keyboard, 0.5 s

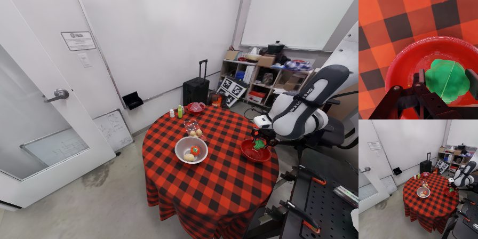R 453 569 439, -1 100 4, 66 3 -75, 55. Camera 643, -3 63 78, 100 5 0

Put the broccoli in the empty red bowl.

> f22 k1 x40
